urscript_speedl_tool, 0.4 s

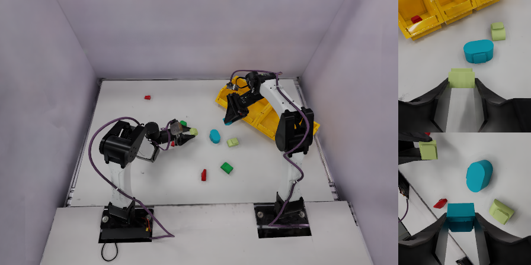R 138 799 546, -70 71 -7, 63 66 40, 31. L -24 860 516, 95 4 32, 31 16 -94, 31. Camera 931, 1 86 51, 100 -1 0

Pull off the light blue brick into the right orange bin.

speedl(in_tool([-0.039, 0.067, -0.081, -0.32, 0.02, -0.16]), a=5) # right
rq_move(255) # right
speedl(in_tool([0.000, 0.000, 0.000, 0.00, 0.00, 0.00]), a=5) # left
rq_move(255) # left
